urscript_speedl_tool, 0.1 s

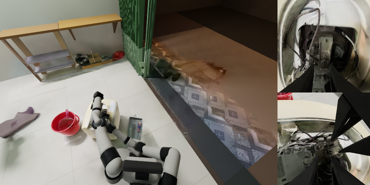R -356 994 511, -62 46 63, 45 -45 77, 19. L -377 986 556, 1 100 -1, 100 0 2, 24. Camera 1347, 1 78 63, 100 -2 0

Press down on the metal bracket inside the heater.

speedl(in_tool([0.000, 0.000, 0.000, 0.00, 0.00, 0.00]), a=5) # right
rq_move(198) # right
speedl(in_tool([-0.013, -0.015, 0.004, 0.00, 0.00, 0.00]), a=5) # left
rq_move(188) # left
